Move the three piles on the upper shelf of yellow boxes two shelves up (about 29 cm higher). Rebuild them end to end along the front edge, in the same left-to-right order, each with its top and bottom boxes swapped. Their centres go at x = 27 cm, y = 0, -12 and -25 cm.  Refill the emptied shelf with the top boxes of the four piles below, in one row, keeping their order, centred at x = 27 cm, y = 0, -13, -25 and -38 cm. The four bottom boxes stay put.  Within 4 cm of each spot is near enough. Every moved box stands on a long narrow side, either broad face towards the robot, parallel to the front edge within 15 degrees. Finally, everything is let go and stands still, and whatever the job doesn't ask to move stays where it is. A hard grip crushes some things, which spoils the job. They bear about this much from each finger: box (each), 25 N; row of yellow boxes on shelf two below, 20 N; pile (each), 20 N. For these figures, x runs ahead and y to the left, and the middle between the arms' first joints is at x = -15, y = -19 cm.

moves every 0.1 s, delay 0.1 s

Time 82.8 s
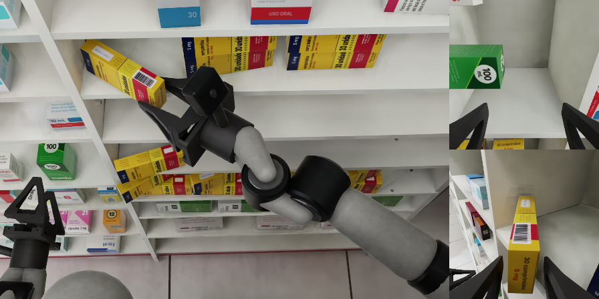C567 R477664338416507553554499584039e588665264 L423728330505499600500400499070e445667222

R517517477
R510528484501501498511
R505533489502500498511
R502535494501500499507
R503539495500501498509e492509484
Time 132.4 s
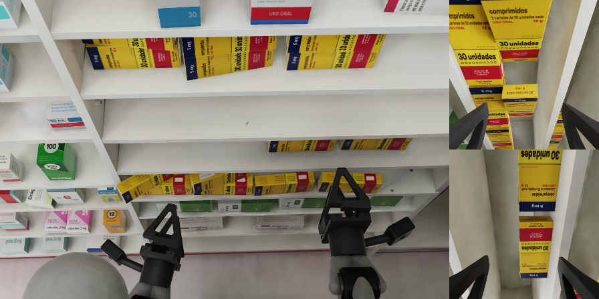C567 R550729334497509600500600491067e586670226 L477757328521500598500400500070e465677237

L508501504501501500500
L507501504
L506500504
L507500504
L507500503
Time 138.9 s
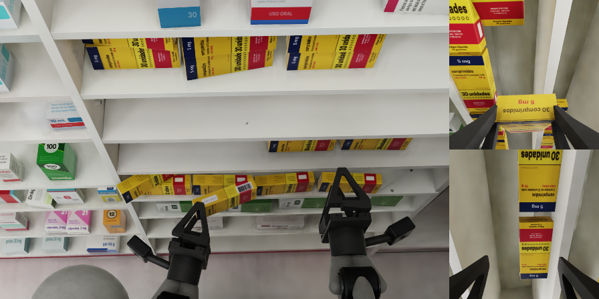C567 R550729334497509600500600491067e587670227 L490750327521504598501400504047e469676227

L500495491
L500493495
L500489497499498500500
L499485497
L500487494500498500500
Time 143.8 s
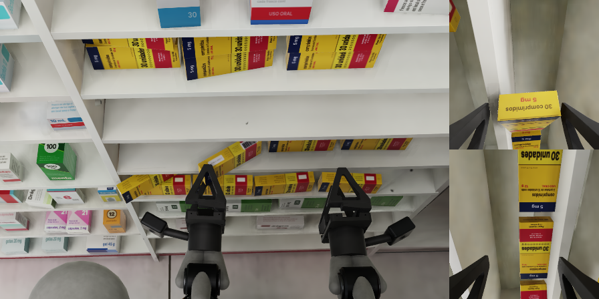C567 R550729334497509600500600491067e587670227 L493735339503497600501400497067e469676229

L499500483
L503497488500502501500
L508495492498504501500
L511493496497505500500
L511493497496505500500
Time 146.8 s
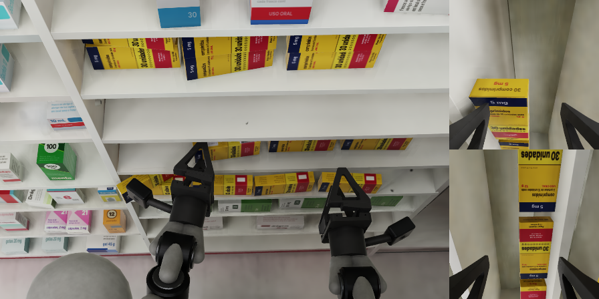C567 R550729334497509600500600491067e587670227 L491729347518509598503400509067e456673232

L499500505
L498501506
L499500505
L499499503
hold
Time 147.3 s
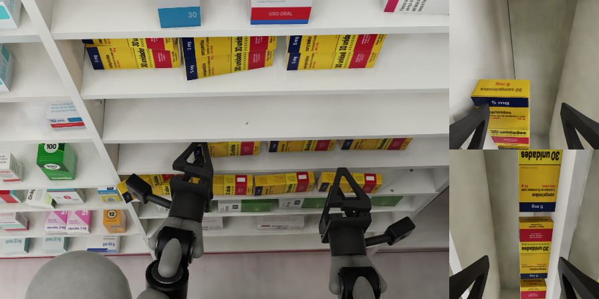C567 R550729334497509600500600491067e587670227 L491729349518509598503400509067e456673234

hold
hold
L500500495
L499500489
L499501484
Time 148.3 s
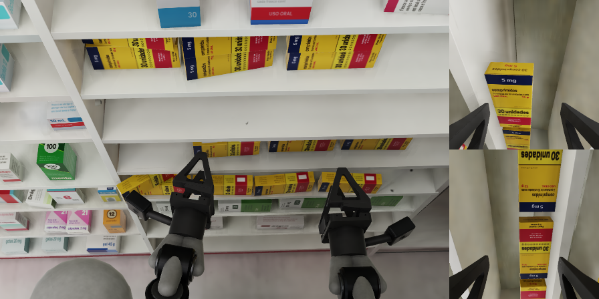C567 R550729334497509600500600491067e587670227 L491730341518511598501401510067e455672228

L492504489501497501500
L492506487501497501500
L491507487501497501500
L491507487501497500500
L493505490
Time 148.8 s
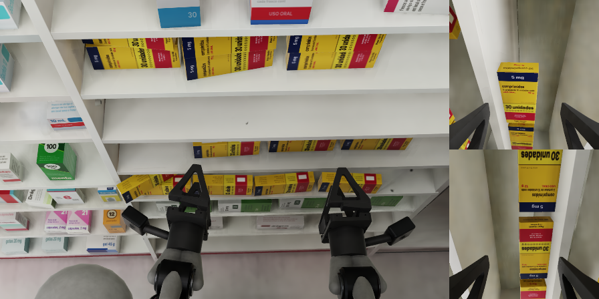C567 R550729334497509600500600491067e587670227 L488731336514509599501400509067e456672224

L491509492500497501500
L488510494500495501500
L486511495501494501500
L489509495501495499500
L489510496501495499500
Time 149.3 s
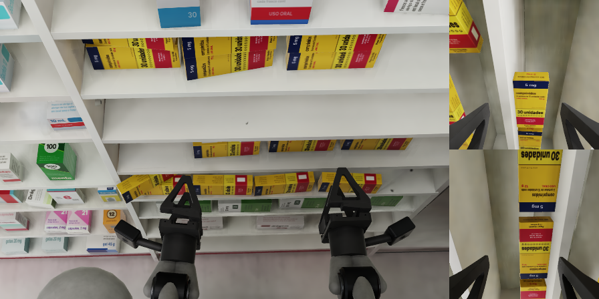C567 R550729334497509600500600491067e587670227 L484736333508509599501400509067e457672223

L488510496501495500500
L490510495501495500500
L493505497501496500500
L492506497501496500500
L490507497501496500500
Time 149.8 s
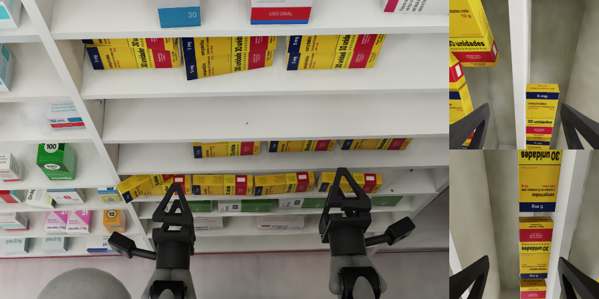C567 R550729334497509600500600491067e587670227 L479740331501508600501400508067e460673223

L487510496501495500500
L488509496501495500500
L489509496501495500500
L489509497501495500500
L489510497501495500500
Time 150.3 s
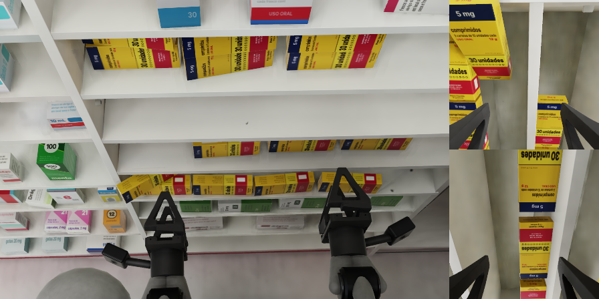C567 R550729334497509600500600491067e587670227 L474745329494508599500400508067e463674223

L492505499501496500500
L492504500502496500500
L490506499502495500500e501502507
L488509497501495500500e502502507
L489508498501496500500
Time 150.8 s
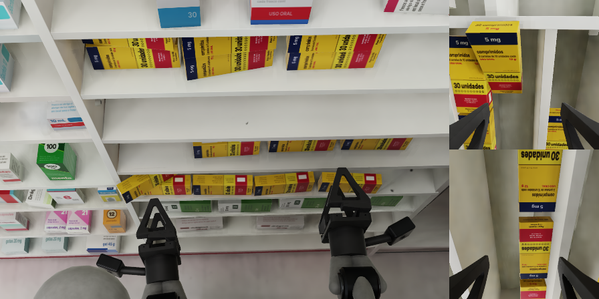C567 R550729334497509600500600491067e587670227 L469750327486507599499400507067e465675226

L491507498501496500500
L491506498501496500500
L493505499502497500500
L493505499502497500500
L494504499501497500500
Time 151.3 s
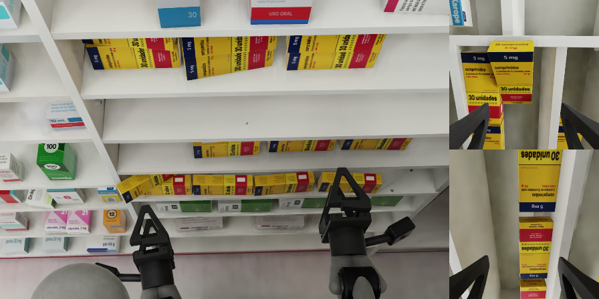C567 R550729334497509600500600491067e587670227 L464754326480507598500400507067e467676228

L495503501
L495502502501498500500
L494502503501498500500
L495501503502498500500
L496501503502498500500
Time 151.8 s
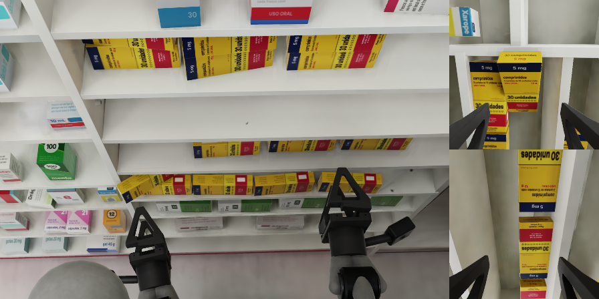C567 R550729334497509600500600491067e587670227 L462756326477507597499400507067e468676230

L496502502
L497501503501498499500
L496501503
L496501502
L495501502501498500500
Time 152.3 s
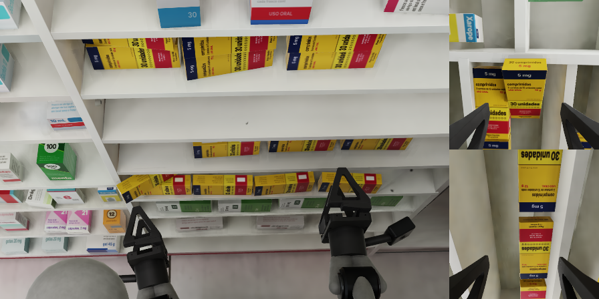C567 R550729334497509600500600491067e587670227 L460758327475506597499400506067e469677233

L495501502
L497501502
L496501502501499500500
L496501502501498500500
L497500502
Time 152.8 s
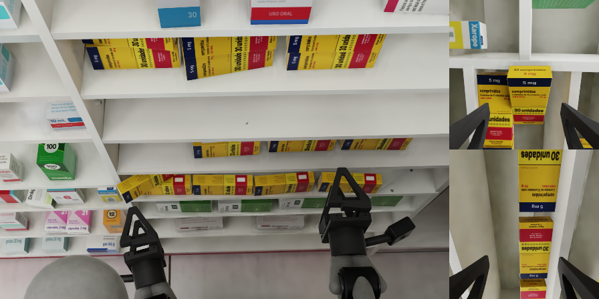C567 R550729334497509600500600491067e587670227 L458759327473506596499400506067e469677235

L499499502
hold
hold
hold
hold
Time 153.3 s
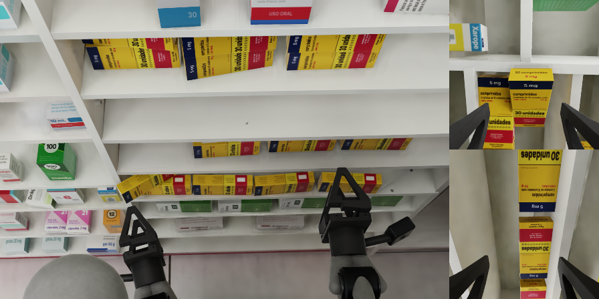C567 R550729334497509600500600491067e587670227 L458759327472506596498400506067e469677236

hold
hold
L498499506
L497499512
L496498516
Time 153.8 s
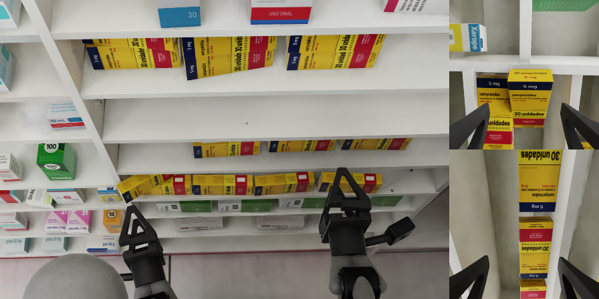C567 R550729334497509600500600491067e587670227 L457759328472505596498400505067e469677237

L496498517
L496500515
L496501515
L497500512
L498499514
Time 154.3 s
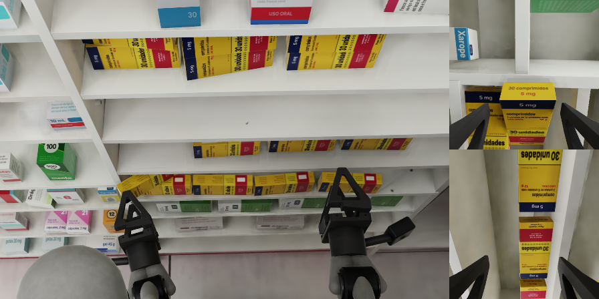C567 R550729334497509600500600491067e587670227 L455759335471505596499400504067e469677244

L498501514
L498501512
L499499508500500501495
L500499502500500501495
L501500500500501501492
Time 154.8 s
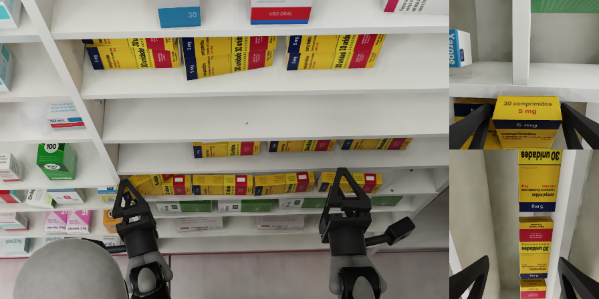C567 R550729334497509600500600491067e587670227 L453759340471505595498400505064e469677250

L501500500500501500492
L501500499500501501492
L501500499500500501494
hold
hold
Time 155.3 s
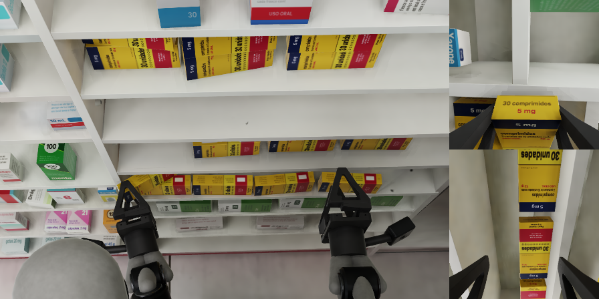C567 R550729334497509600500600491067e587670227 L453759340471505596498400505051e469677250

hold
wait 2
L500500500500500500495
L500500500500500500495
L500500500500500500492
L500500500500500500495
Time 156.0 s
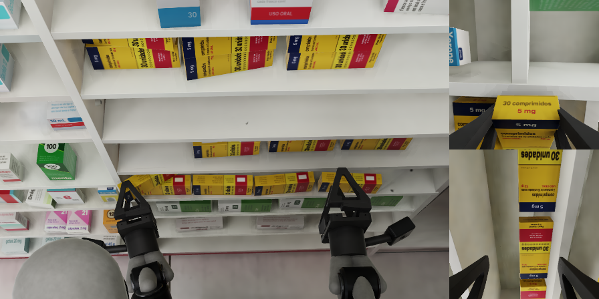C567 R550729334497509600500600491067e587670227 L454759341471505596498400505048e469677250

L500500499500500500495
L500496496500500500506
L501492492
L500494487
L499500482
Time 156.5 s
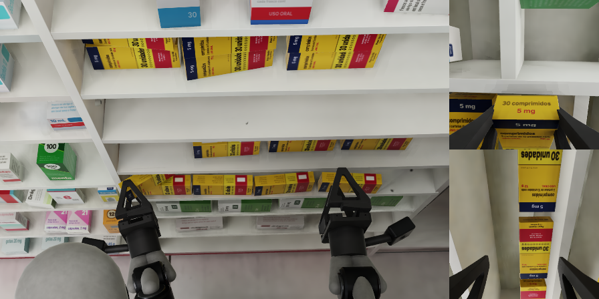C567 R550729334497509600500600491067e587670227 L455755340471503596499400503048e469677245

L500502481
L501501485
L500500486
L500501485
L501502482
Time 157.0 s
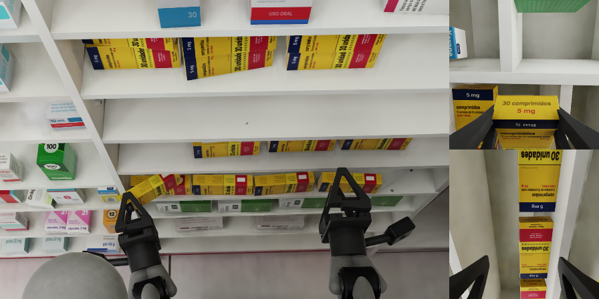C567 R550729334497509600500600491067e587670227 L455754333471503596499400503048e469677237

L502502482
L501502482
L500501486
L500497488
L501493489499499499500
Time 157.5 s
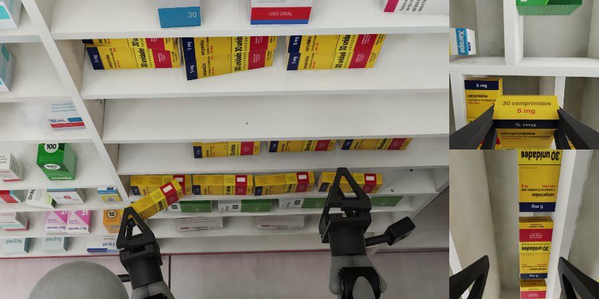C567 R550729334497509600500600491067e587670227 L457754326471504596499400504048e468676229

L501492488
L502493486499498499500
L501494485
L501497490
L500495494498499499500
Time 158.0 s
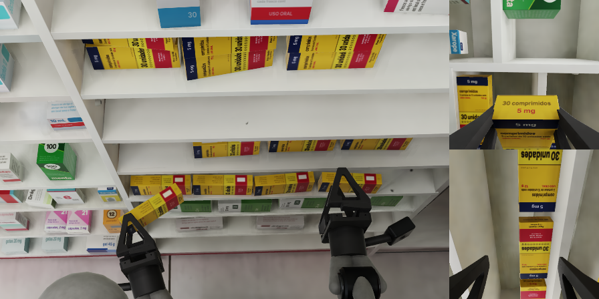C567 R550729334497509600500600491067e587670227 L458749321469503595499400503048e468675221

L500491496
L501487497499498499500
L501489495
L502489495499498499500
L502488495
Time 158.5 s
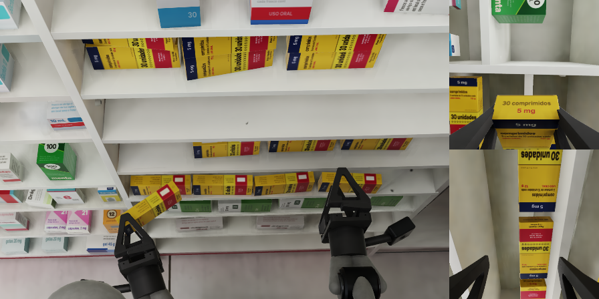C567 R550729334497509600500600491067e587670227 L457743320465504594499400503048e468673216

L502489496499499500500e487495495
L502489497498499500500e484494497
L501489498
L499485501500498499500
L501487499
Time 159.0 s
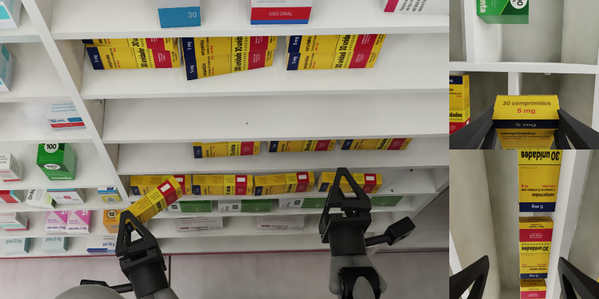C567 R550729334497509600500600491067e587670227 L458736319462504593499400503048e464671213

L502489496498498499500
L502489497e487495498
L503494499e488496502
hold
L498500501
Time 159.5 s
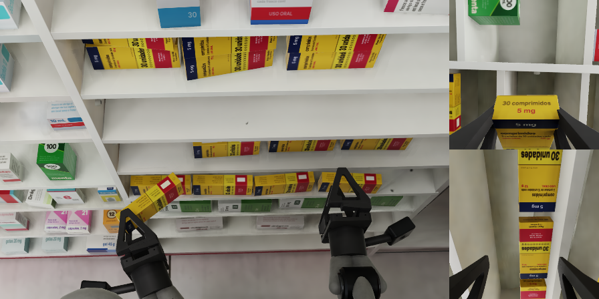C567 R550729334497509600500600491067e587670227 L459731318460506592497400505048e462669211

hold
hold
hold
hold
hold
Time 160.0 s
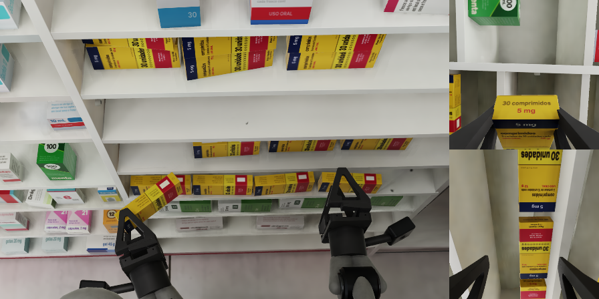C567 R550729334497509600500600491067e587670227 L459731318461506592497400505048e462670211

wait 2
L501500506501499501500
L502500512
L504499516502498501500
L506499515502497500500
L507500515
L506499515502498501500e504506516
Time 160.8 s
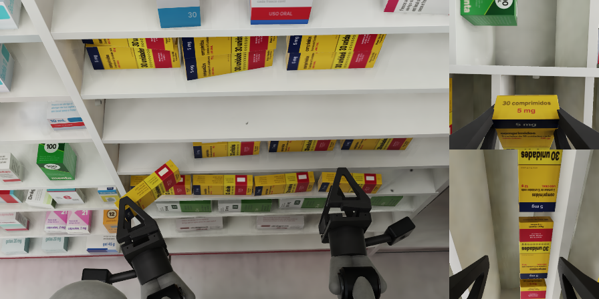C567 R550729334497509600500600491067e587670227 L459731324457504590498400503048e463672216

L505499516e503505517
L505500516502498501500
L505500515
L506500515501498500500
L506499516502498501500
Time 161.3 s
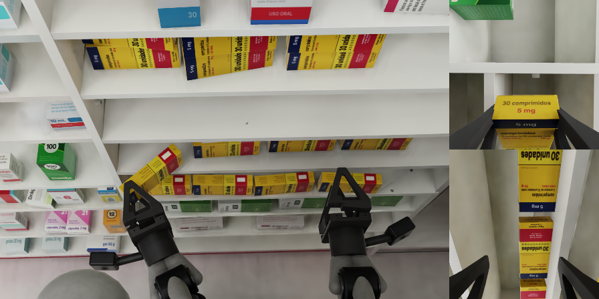C567 R550729334497509600500600491067e587670227 L460731331455501589500400501048e466674223

L506500513
L506499513
L506500514
L506501514
L506503510
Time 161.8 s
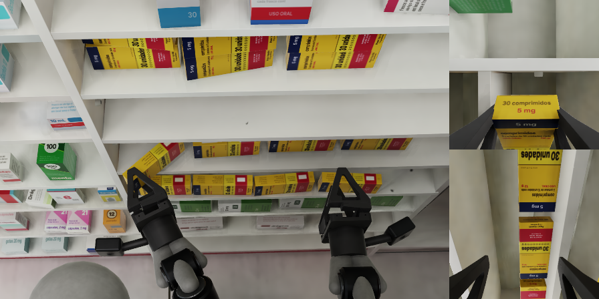C567 R550729334497509600500600491067e587670227 L461732337453500588501400500048e468676229

L506506505
L505508502
L504509501
L503504502
L502501501
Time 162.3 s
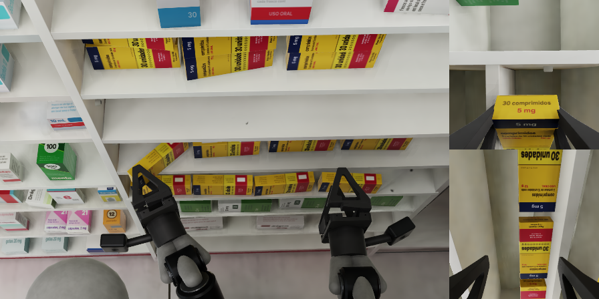C567 R550729334497509600500600491067e587670227 L462735339454500589502400500048e470677233

L502500501501499499521
L502500501501499499521
L502501500500500499514
L502501500
hold
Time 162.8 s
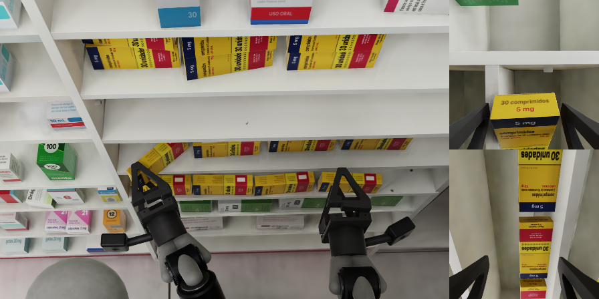C567 R550729334497509600500600491067e587670227 L462734339453499588501400499067e471677233

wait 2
L504500495
L506500489
L507501485
L508501484
L504499490
L506496493499503501500
L510493494498506501500
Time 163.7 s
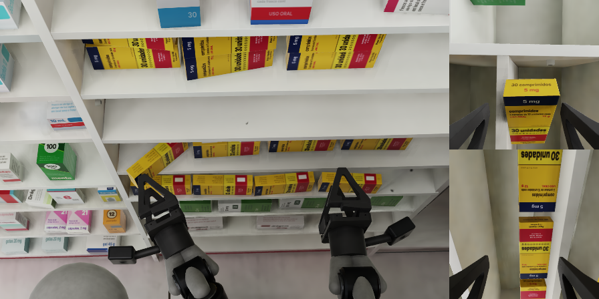C567 R550729334497509600500600491067e587670227 L465735334453501588499400500067e471676229

L510491495496510500500
L506491497495511500500
L500488501495511500500
L498487503496511500500
L498486503496512500500
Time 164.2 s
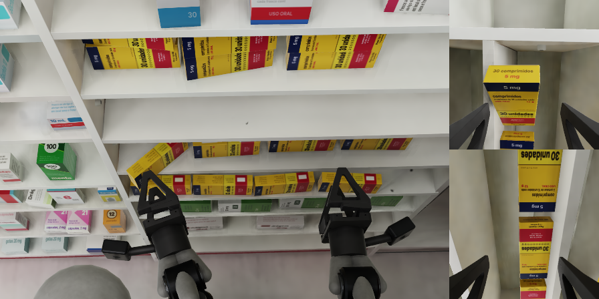C567 R550729334497509600500600491067e587670227 L468730334467507594497400507067e462673225

L497491501497509500500
L494496504499504501500
L491501508
L490501510
L489501511
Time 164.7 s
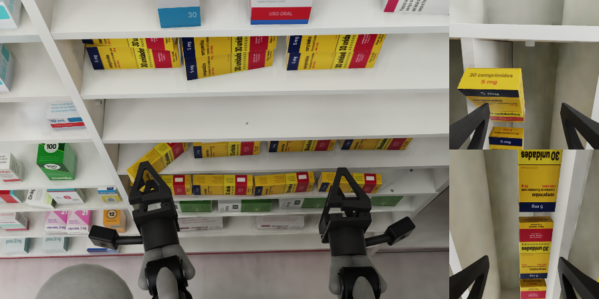C567 R550729334497509600500600491067e587670227 L467727337476509597497400509067e454671224

L490503510
L490502510
L491501510
L493501510e503502503
L493502509e504503503
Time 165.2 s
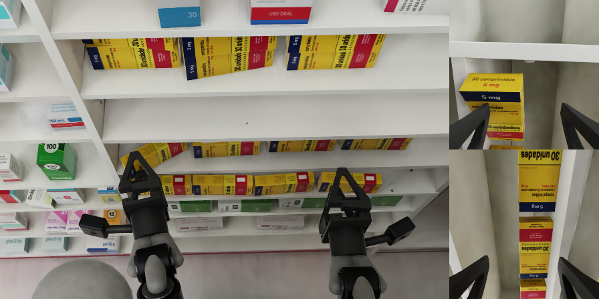C567 R550729334497509600500600491067e587670227 L462727341477509597498400509067e452671228

L495501508
L498501507
L498500508
L498500508
L497500507
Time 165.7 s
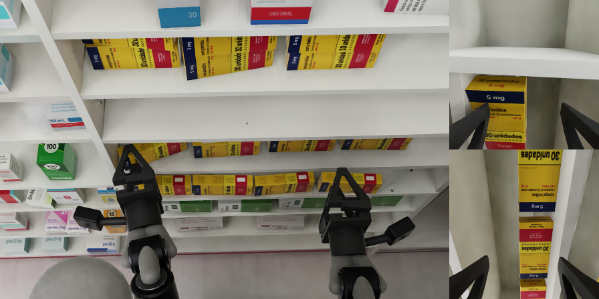C567 R550729334497509600500600491067e587670227 L460728345476509597498400509067e453671230

L497500506
L497501506
L498501505
L498501504e505503500
L498501505e506503500
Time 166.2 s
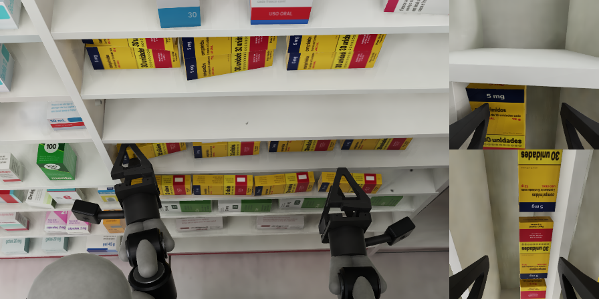C567 R550729334497509600500600491067e587670227 L459728347477509597498400509067e453672232

L498500505
L500502503
L499501504
L499500506
L499499506
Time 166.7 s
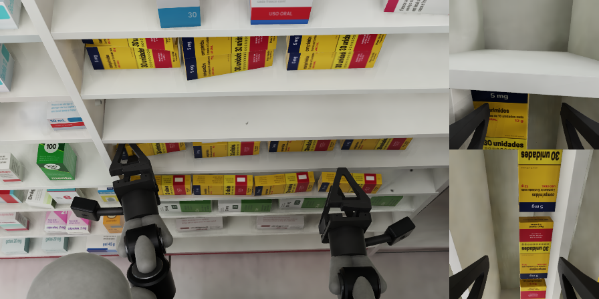C567 R550729334497509600500600491067e587670227 L458729349476510597497400509067e455673233

L499499506
L499500505
L499500503
L499500502
hold
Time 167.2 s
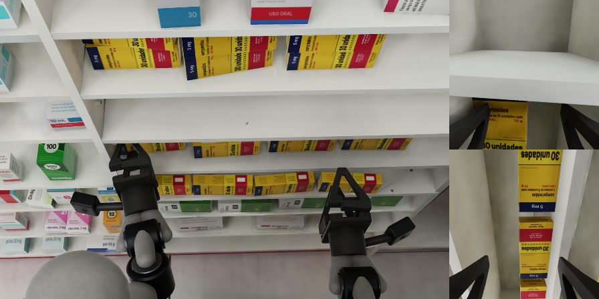C567 R550729334497509600500600491067e587670227 L458728351476510597498400509067e455673234

hold
L499500495
L499500489
L500501483
L500501482
L499500482
L497499488
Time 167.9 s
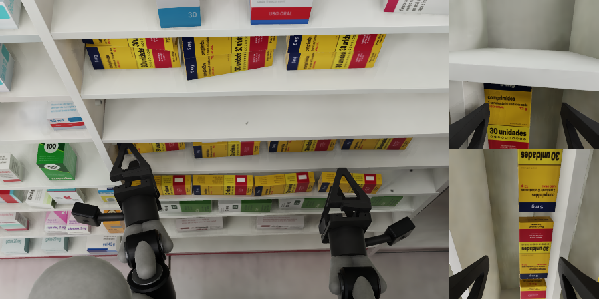C567 R550729334497509600500600491067e587670227 L459729346477511597496401510067e455672230

L497499488500500501505
L498498487500500501505
L498499484
L498500484
L498499486
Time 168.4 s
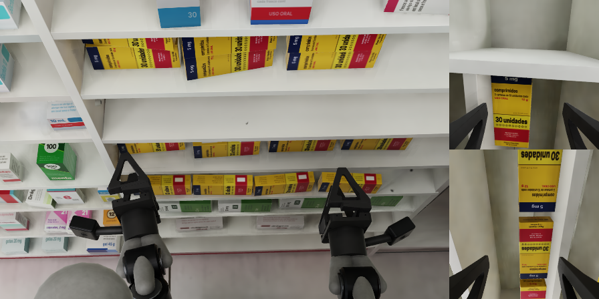C567 R550729334497509600500600491067e587670227 L459729340477511597496401511071e454671225

L498499488
L498499491
L498499492501500501519
L498498492501500501519
L499498491500500501511
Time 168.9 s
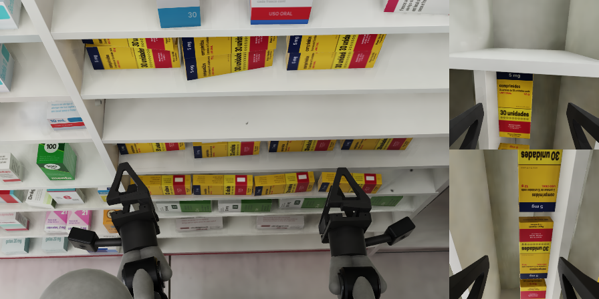C567 R550729334497509600500600491067e587670227 L459729335477511597497401510084e453670221

L499499492
L499499493
L498499493
L498498493
L498499494
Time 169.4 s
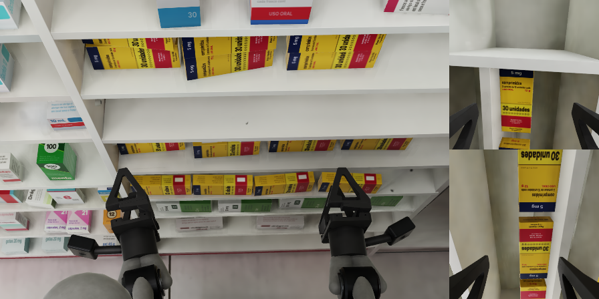C567 R550729334497509600500600491067e587670227 L459729332477511597497401511089e453669219

L498499494
L498498494
L499498494
L499498494
L499499494
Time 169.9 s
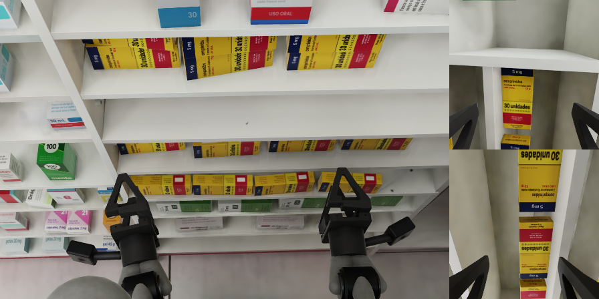C567 R550729334497509600500600491067e587670227 L459729330477511597497401511089e452668217

L498499494
L498498494e493496499
L498498495e492496500
L500499497
hold
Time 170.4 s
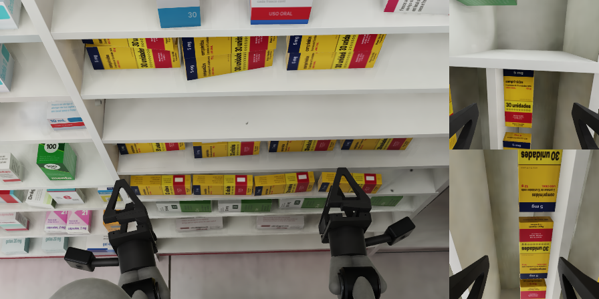C567 R550729334497509600500600491067e587670227 L458729327476511596498401511089e451667216

hold
hold
hold
hold
hold
hold
